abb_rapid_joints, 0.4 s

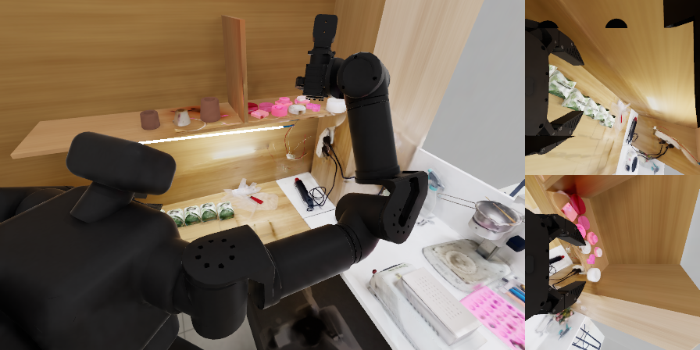R joints -88 -43 27 -92 -123 71 -68, 610 -223 580, 91 18 -38, 19 -98 0, 89. L joints 29 16 37 -150 14 64 -38, 372 333 117, 77 -24 -59, -27 -96 3, 108. Camera -157 -373 799, 74 33 -58, 41 -91 0
T_ROB_R: MoveAbsJ [-87.5,-42.7,27.2,-92.3,-123.1,71.3,-68.2], vmax, fine, tool0;
T_ROB_R: g_MoveTo 88.9;
T_ROB_L: MoveAbsJ [29.0,15.8,36.7,-149.5,14.2,63.9,-37.6], vmax, fine, tool0;
T_ROB_L: g_MoveTo 107.8;

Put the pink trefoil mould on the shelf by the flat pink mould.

Stop;
